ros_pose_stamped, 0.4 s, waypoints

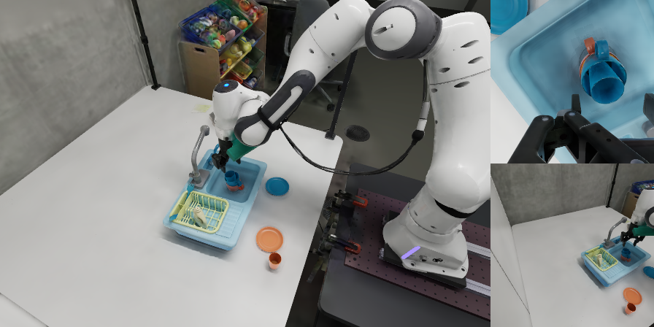R 616 -56 157, 1 -2 -100, 44 90 -2, 67. Camera 295 543 907, 27 -62 -74, -92 -40 0
pose: {position: {x: 0.6161, y: -0.0563, z: 0.1574}, orientation: {x: 0.228, y: 0.974, z: -0.010, w: 0.005}}
gripper: {position: 0.0666}

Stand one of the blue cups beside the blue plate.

pose: {position: {x: 0.6223, y: -0.0546, z: 0.1192}, orientation: {x: 0.233, y: 0.973, z: -0.001, w: -0.002}}
gripper: {position: 0.0664}
